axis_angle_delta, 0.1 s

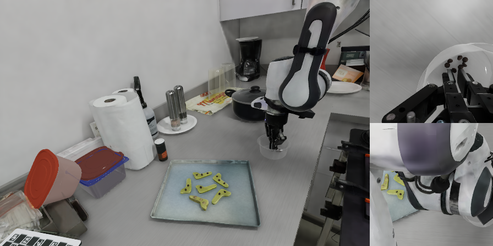R 412 -73 18, 0 1 -100, -65 76 1, 13. Camera 251 594 488, 60 -66 -45, -77 -62 -13

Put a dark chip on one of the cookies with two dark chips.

position: -0.1 -0.1 -0.2; rotation: -0.63 0.15 -0.76 0.6; gripper: 1.2
